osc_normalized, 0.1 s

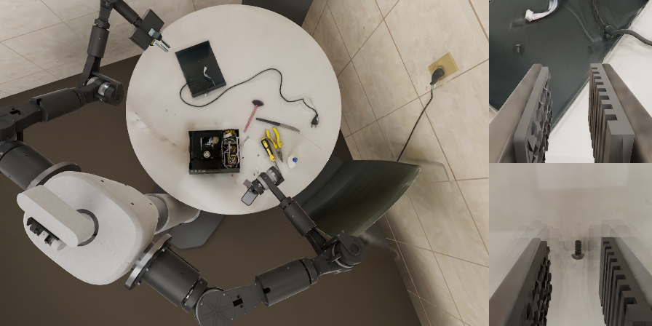R 351 -309 32, -1 0 -100, 100 -3 -1, 19. L 629 368 139, 5 -71 -71, -100 -7 -1, 15. Camera 298 -293 1338, 10 7 -99, 58 -81 0

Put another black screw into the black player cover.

[0.003, 0.006, -0.020, 0.000, 0.000, 0.000, 0.54, 0.000, 0.000, 0.000, 0.000, 0.000, 0.000, 0.63]
